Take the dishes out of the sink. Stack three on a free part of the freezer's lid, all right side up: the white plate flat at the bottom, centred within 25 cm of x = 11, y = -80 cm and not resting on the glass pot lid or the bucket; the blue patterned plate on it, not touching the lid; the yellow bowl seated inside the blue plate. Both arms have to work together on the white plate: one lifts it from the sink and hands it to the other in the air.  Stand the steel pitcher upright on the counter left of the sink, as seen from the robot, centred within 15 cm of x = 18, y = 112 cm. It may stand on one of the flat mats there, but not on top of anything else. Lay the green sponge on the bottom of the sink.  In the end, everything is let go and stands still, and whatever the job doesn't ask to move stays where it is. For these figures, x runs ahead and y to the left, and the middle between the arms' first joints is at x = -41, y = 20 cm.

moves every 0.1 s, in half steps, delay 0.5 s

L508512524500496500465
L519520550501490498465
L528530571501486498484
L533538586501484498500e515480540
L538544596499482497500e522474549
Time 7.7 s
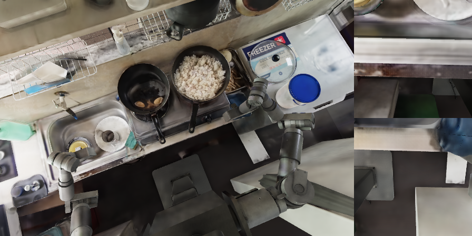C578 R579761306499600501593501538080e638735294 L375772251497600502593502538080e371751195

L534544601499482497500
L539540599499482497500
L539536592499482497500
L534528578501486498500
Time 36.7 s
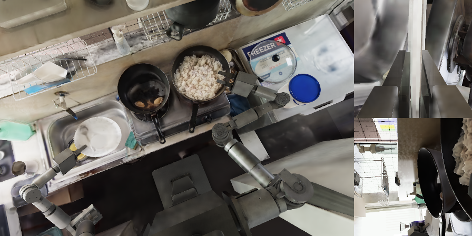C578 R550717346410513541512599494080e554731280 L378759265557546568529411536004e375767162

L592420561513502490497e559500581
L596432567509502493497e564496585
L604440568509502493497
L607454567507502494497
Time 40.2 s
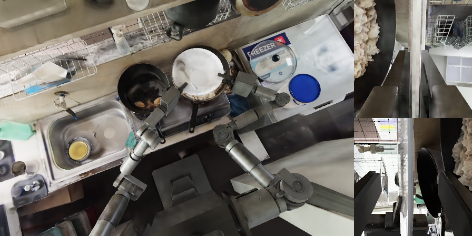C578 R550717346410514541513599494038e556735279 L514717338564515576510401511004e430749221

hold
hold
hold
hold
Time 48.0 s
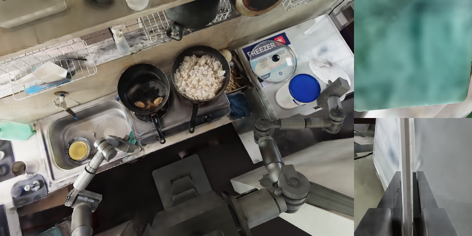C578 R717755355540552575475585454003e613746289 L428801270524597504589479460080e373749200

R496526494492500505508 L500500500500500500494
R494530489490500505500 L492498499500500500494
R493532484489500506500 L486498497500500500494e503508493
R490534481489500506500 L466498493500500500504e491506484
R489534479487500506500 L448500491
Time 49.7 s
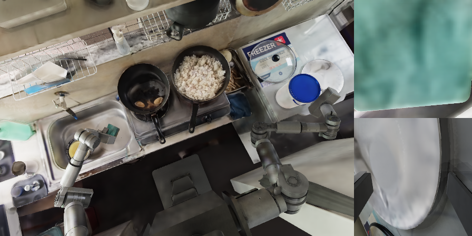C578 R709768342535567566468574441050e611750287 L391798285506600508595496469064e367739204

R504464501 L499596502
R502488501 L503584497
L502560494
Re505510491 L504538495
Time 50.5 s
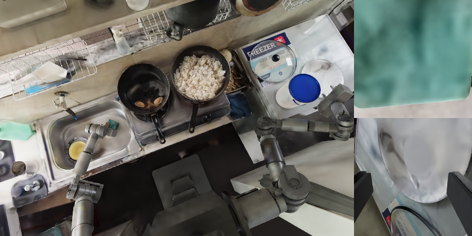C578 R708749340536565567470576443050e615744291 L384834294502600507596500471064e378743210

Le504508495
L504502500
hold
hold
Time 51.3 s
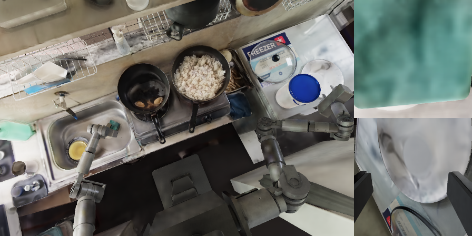C578 R708749340537565567470576443050e615745290 L384836294502600508596500471064e380745210

L496446499
L482432486500494511500
L470426471500488522500
L454434452500484534500
L442438439501480543500
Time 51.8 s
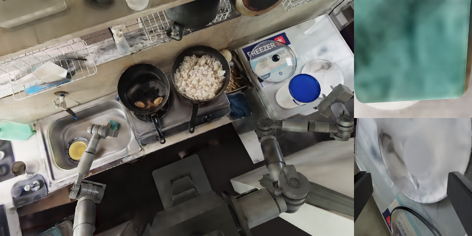C578 R708749340537565567470576443050e615745290 L385833294502600508596500471079e378745209

L439458436501480543500
L442476435499478540500e504532472
L444496433499478540500e517544468
L451518432501480537500
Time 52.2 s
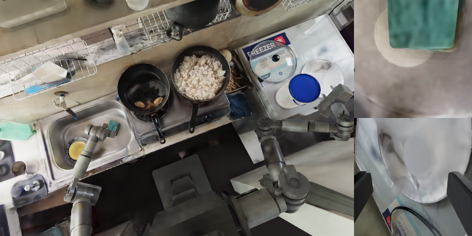C578 R708749340537565567470576443050e615745290 L379818288486599507597515480079e373744205

L458520443499484530500
L463516451499486525500e521536474
L480510475499494513500e520530482
L504512491
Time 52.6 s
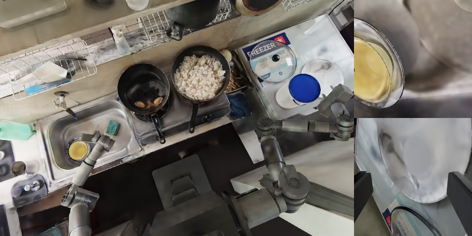C578 R708749340537565567470576443050e615745290 L364811274453588501588547497080e371748199

hold
hold
hold
L500508500500500500460
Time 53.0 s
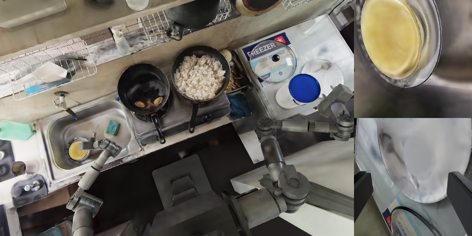C578 R708749340537565567470576443050e615745290 L357814264438579496579562504080e374754194

L500516500500500500460
L502524501499500502460
L502528501499498502475e527522496
L502528501500500500491e529524492
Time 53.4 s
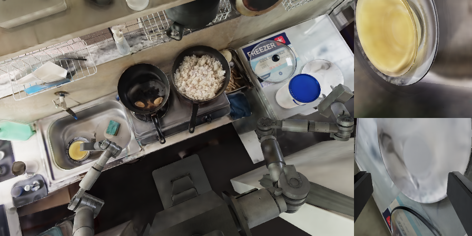C578 R708749340537565567470576443050e615745290 L357814264438579496579562504080e375756194

L506532500
L500532500
L496530499
L486530497
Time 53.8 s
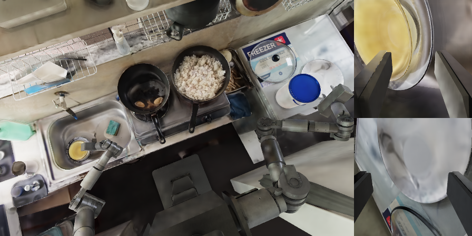C578 R708749340537565567470576443050e615745290 L357818265437578496578563505022e376757193

L479530498e513512494
L477528498499498508500e520514497
L484530496498498512500
L486524497497500514500
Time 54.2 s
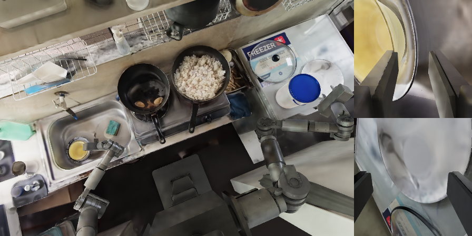C578 R708749340537565567470576443050e615745290 L357824265438578497578562504020e380760192

L488516498498500516500
L496508500499500508500
L500504500e510508497
Le507508494
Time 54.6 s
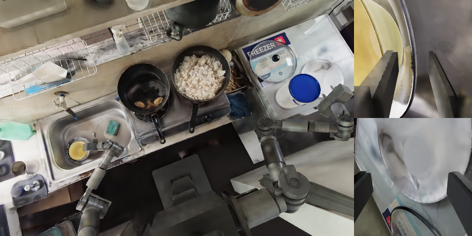C578 R708749340537565567470576443050e615745290 L352831265434575496575566504020e382762192

L503502499
L503500499
L503502499
R500472506508498497488 L500502500500500500480
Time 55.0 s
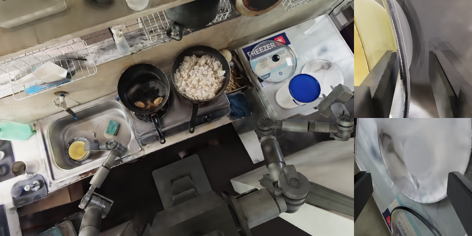C578 R708749340537565567470576443050e615745290 L350832265429570495570571504020e385762193

R498442512516498493488 L500500500500500500480
R491416518521496491495 L500500500500500500490
R487400523523494490500 L502502501500502500491
R468404526521492489500e500492506 L503496499499502502491
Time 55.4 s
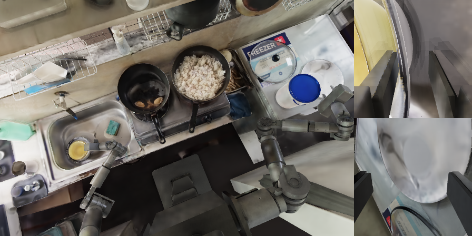C578 R708749340537565567470576443050e615744291 L350833265429570495570571504020e386763193

R449412532521490491500e492502499 L501492498499500504491e512508496
R427428534518486492500 L503480499499500508492e518510498
R411440536516482493500 L504470500499500513493
R405456536510480495500 L504458500499500515494
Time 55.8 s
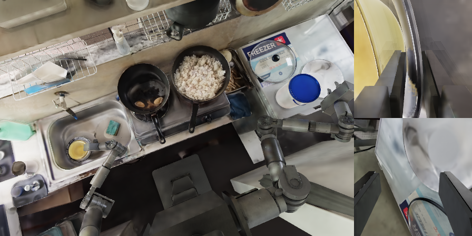C578 R707733344538552576476585453039e615742292 L350832265428570495570572505009e386763193

R402468533510480497500e473518487 L502444501500500517494
R394484530507478498500e474528479 L498426506500500511494
R391504527499476497500 L495414507500502506494
R387508527498476499500 L491396512e482490502
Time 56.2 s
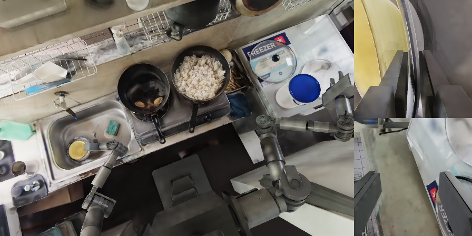C578 R692717351532538586486592464039e611742293 L350828264425565495565576503006e387764193

R385508526500474500500 L491386512502504501494e481484505
R383512519500474500500e466522478 L517388511503514499494
R383516515498474499500e469524475 L537388510502522501494
R384522511494472498500 L562396505502530501494
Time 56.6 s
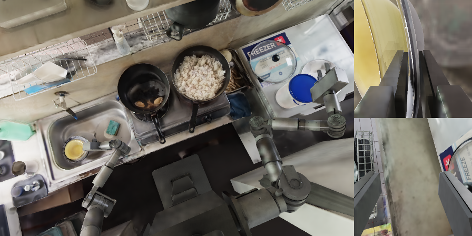C578 R670712358518534592493594466039e603745291 L351813265419559495559581502006e387763194

R383520508494472500500 L583398502503536499494
R382518506496472500500 L593402504503540499494e516508504
R381518503496472499500 L594402506502542501494e530510512
R382516500496472499500 L602410514503542499494
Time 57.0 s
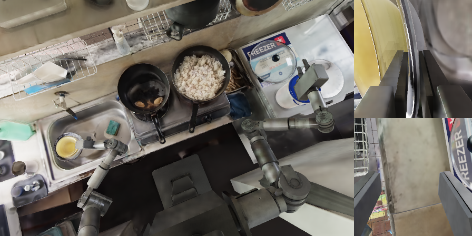C578 R646714362500534594500594466039e594748288 L354789267419558502558581496006e383760195

R382512495494472500500e470510482 L601410526503544497494
R381508486494472498500e473506485 L602408535503546499494
R385506481495472496500 L604408542503546499494e553484552
R383504481493472497500 L603414549503546499494e564486550
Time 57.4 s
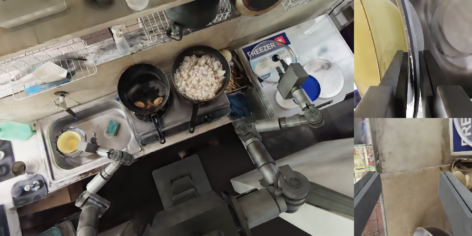C578 R621718363481538591508593463039e587750284 L372767267422558526554582479006e383758198

R383502481494472498500 L610422553501546496494
R388496478495474496500 L605426560503548499494
R392494473493474495500 L605428566503548499494e552474542
R403486469495476496500 L604436568501548498494e555480536
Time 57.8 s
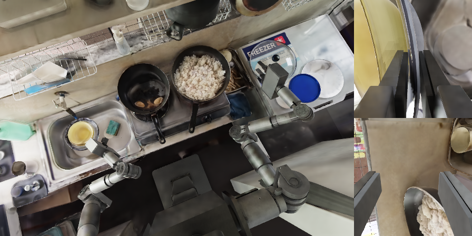C578 R596721361463542583517591461039e579751281 L394749274436558550543582462006e389754207

R412482466496478494500e485488505 L608444570501548496494
R416480463494478493500e492486510 L607454572503548499494
R419480460495478492500 L610464577503550499494
R418478462497478492500 L608476576501550498494
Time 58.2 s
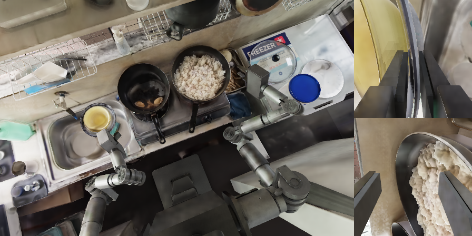C578 R572721356449548572528588462039e572749279 L417734287458558570527581448006e399749217

R416476461496476494500 L608480576500550500494
R416476461494476493500 L608486576500548500494
R418476462494478493500e487476512 L608492576500546500494
R431480467498482495500e496486511 L605496573500544500494e496448528
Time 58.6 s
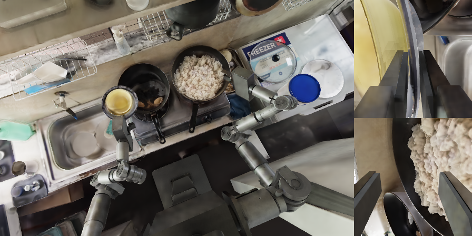C578 R554718348440553560539585463039e568745280 L442725303490559580506581442006e405743223

R451488477498486495500 L601500571500544500494e492438531
R473492487499492497500 L586500565500540500494
R493494497 L576506557498536499494
Re522506511 L566502545500530500494
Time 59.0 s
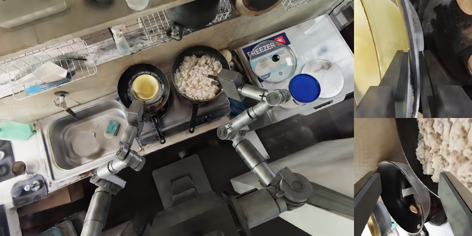C578 R535713339433559546548581466039e563740281 L467723320521559578483581443006e407736228

Re525508512 L552502537500522500494e511448521
R503502503 L527498519500512500494e499464513
L500496506
hold
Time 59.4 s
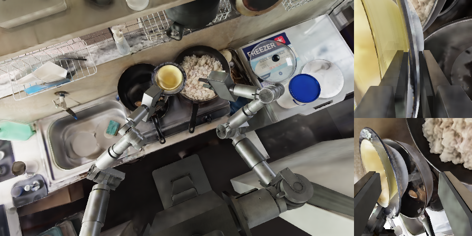C578 R529712336432561541552579469039e562738283 L488724333546559566466581452006e408725233

hold
hold
hold
hold
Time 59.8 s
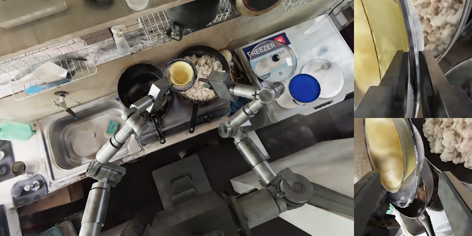C578 R529712336432561541552579469039e564738284 L494724338552559561462581455006e410718236

hold
hold
R493510502497500492480
R486518503494502483480
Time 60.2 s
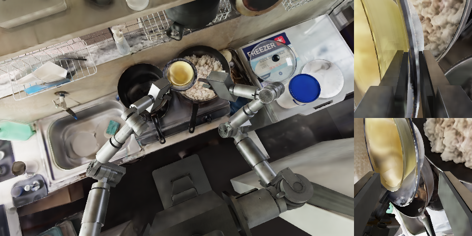C578 R529711336432561541552579469039e564739284 L494724338552559561462581455006e410718236

R480522507493500480493
R477524510495500481500
R476526512497500490500e508506501
R476524512e510518495
R482528512504500506500
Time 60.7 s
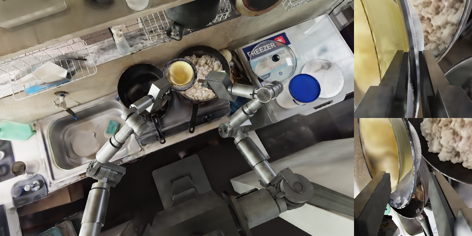C578 R527714336436566540557575467021e564738284 L494724338552559561462581455006e410718236

R480526512508500514500
R484524509509498516500
R487520506509498516500
R493514502503500508500
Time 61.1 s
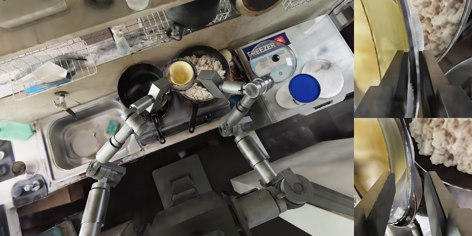C578 R523719339442572538563570465019e564739284 L494724338552559561462581455006e410718236

R499508497
hold
hold
hold
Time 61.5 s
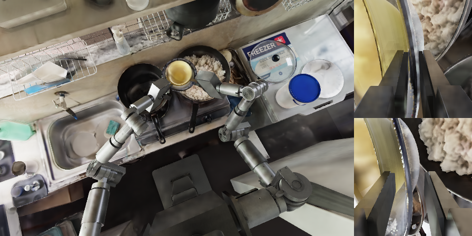C578 R519723342434562543554579471019e565746279 L493724338552559561462581455006e410718236

R500498500502500501481
R500498500500500500481
hold
hold
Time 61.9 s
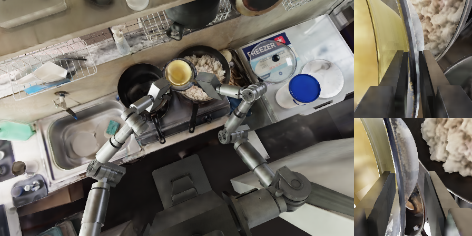C578 R519724342434561543554579470019e565748276 L494724338552559561462581455006e410718236

hold
hold
hold
hold
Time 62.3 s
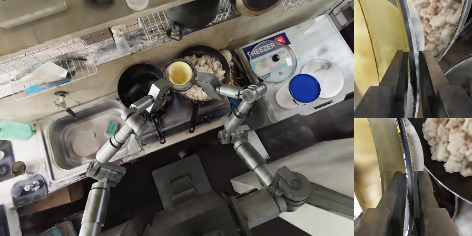C578 R519723342433561543554579471004e565748276 L494725337553559561461580455006e410718236

hold
L500500500500500500514
L500500500500500500510
L493494491
L485486483
R502500501 L474476473
R504500501e516506504 L466470465
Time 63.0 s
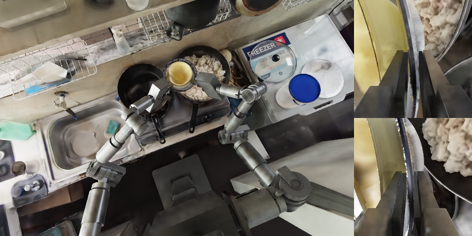C578 R519724341434562543554579470004e565748276 L494724338553559561462581455015e410718236

R528496511501506503497e524506509 L458474458
R554494521501512503497 L450482453
R583490530499516502497 L442490450
R604486536499520502497 L437494448
